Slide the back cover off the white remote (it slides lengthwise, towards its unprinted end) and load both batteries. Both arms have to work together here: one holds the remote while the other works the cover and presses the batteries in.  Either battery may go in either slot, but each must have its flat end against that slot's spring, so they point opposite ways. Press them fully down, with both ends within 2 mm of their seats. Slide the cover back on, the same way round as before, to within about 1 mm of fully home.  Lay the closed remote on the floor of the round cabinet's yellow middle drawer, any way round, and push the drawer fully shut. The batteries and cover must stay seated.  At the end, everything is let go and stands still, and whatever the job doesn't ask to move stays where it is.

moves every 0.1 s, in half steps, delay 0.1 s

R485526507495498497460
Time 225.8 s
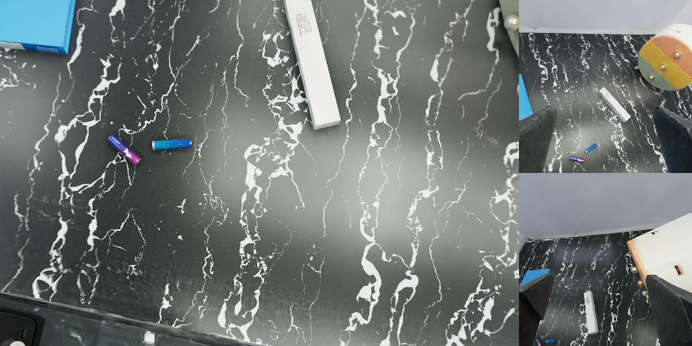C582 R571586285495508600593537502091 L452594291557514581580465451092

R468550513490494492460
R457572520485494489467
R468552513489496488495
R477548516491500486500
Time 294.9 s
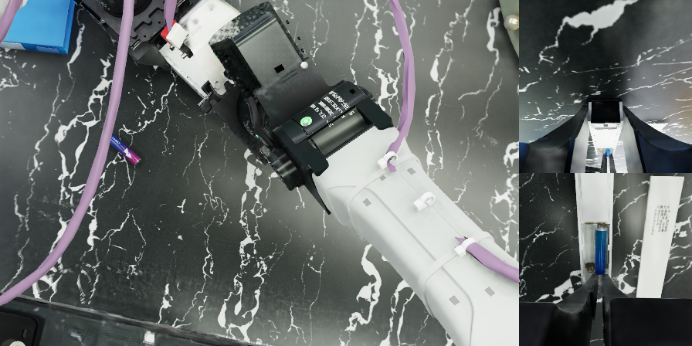C582 R500686291467589532569500572006 L477691312509599493569499572028

R479530517504500507500 L479546480491502514490
R482532512503500503500 L480544484493502514490
R488532509500500502500 L480542486493502514490
R493534506498500500500 L481538488494502512490
R498534502495502497500 L480536492494502512490
R502536498493502495500 L480534494496500511490
R502536498493502495500 L480534494496500511490
R502536498493502495500 L482534494496502511490
R499536496493502495500 L482534494496502511490
R499536496493502495500 L482534494496502511490
R499536496493500495500 L482534494496502511490
R499536496493500495500 L482534494496502511490
R499536496493500495500 L482534494496502511490
R499536496493500495500 L482534494496502511490
R499536496493500495500 L484534493496502511490
R502512498498500500494 L480540492497502513490
R502488500503502503494 L475548491496502517490
R497486507 L473548492496502517490
R490486510 L473548492496502517490
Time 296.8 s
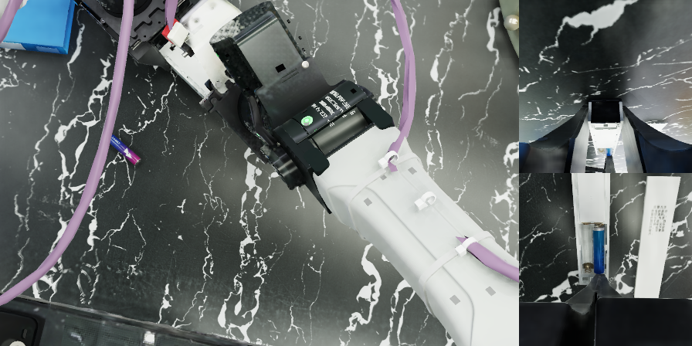C582 R501686291467589532570500572000 L477691312509599493569499572028

R490486510 L472548492496500517490
R490486510 L473548492496500517490
R490492510 L472548492496502517490
R490500510 L473548492496502517490
R495512503498500500500 L472548492496502517490
R499522496496500499500 L473548492496502517490
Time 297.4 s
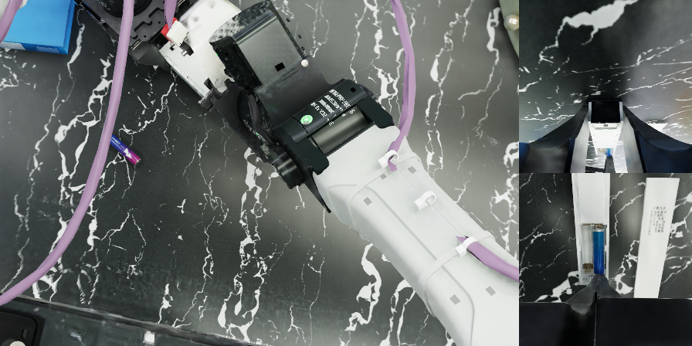C582 R501685291467589532570500572000 L477691312509599493569499572028

R504534489491500496500 L472548492496502517490
R508544482488500492500 L473548492496502517490
R513554475484500491500 L473548492496500517490
R517564467481500488500 L473548492496502517490
R519568465481500488500 L472548492496502517490
R520570463478500486500 L472548492496502517490
R517562467481500488500 L472548492496502517490
R514556472483500489500 L473548492496502517490
R512548479486502493500 L475546491495502515490
R510540481488500494500 L476542493495500515490
R507536484490500494500 L476540493497500515490
R505530487491500496500 L478540493497502513490
R504526491493500497500 L480538492497502513490
R501522494 L480536492497502513490
R499516496496500499500 L482534494496500511490
R500514498 L482534494496500511490
R500516498 L480534494496500511490
R500516498 L482534494496502511490
R500516498 L482534494496502511490
R499516496 L482534494496502511490
R500516498 L482534494496502511490
R500514498 L482534494496502511490
R499516496 L482534494496502511490
R500516498 L482534494496502511490
R500494498498500500517 L482534494496502511490
R500474500500500500517 L484534491496502511490
R498468500500500502516 L484534493496502511490
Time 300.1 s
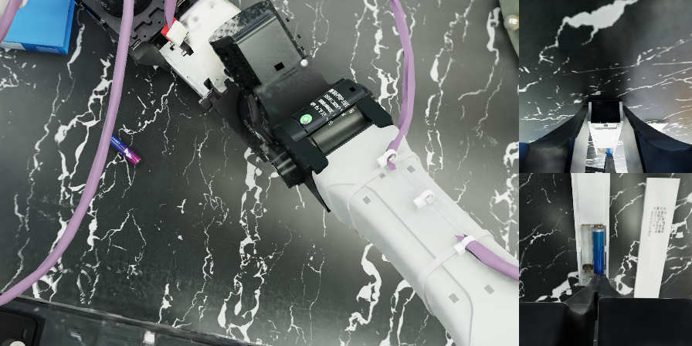C582 R501686291467589532569500572008 L477691312509599493569499572028

R497464503503500503500 L482534494496502511490
R495466505505500505500 L482534494496500511490
R495468505505502505500 L482534494496502511490
R495468505505500505500 L482534494496502511490
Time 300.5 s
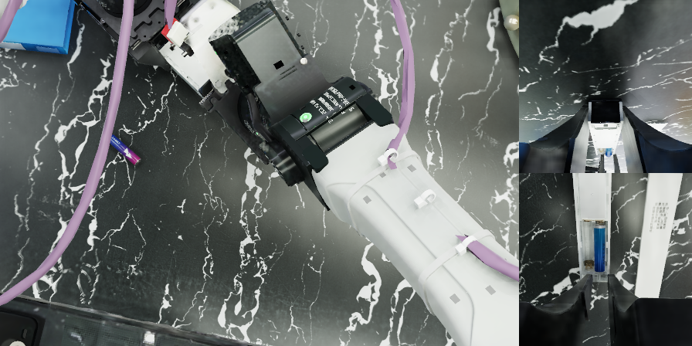C582 R501685291468590531569500572017 L477691312509599493569499572028

R495468505505500505500 L482534494496502511490
R495468505505500505500 L482534494496502511490
R495468505505500505500 L484534493496502511490
R495468507505500505500 L482534494496502511490
R494470508507500505500 L482534494496502511490
R494478508505500505500 L482534494496502511490
R498492502 L482534494496502511490
